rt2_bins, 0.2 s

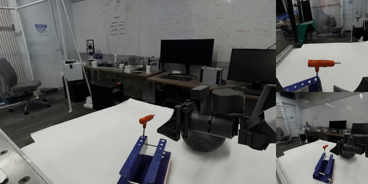R 552 137 129, 98 20 -9, 19 -97 -12, 52. Camera 250 520 416, 71 -63 -32, -67 -74 -2

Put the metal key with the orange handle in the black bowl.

0 128 128 128 128 128 127 77
